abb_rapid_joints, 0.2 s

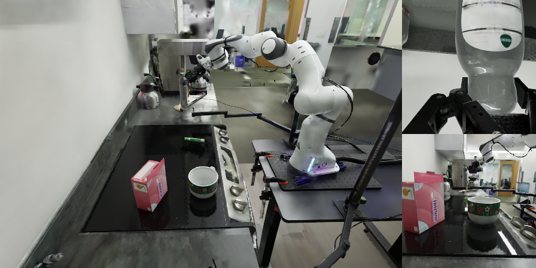R joints -73 51 31 -69 43 129 -98, 625 -570 253, 83 23 -51, -27 96 -1, 56. Camera 533 835 670, -2 -86 -50, -100 2 0
MoveAbsJ [-73.3,50.7,30.8,-69.3,43.2,128.9,-98.2], vmax, fine, tool0;
g_MoveTo 56.0;

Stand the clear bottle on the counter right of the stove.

MoveAbsJ [-76.7,52.0,31.3,-71.6,45.1,128.6,-102.9], vmax, fine, tool0;
g_MoveTo 16.5;
